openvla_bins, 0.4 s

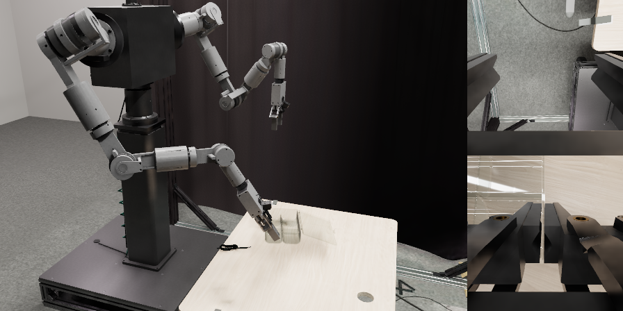R 139 268 1484, 54 80 25, -6 34 -94, 2. L 196 -130 1998, -2 94 34, -35 31 -88, 74. Camera 860, 0 -94 -34

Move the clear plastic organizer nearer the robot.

97 93 150 128 156 139 0 128 128 128 128 128 128 255
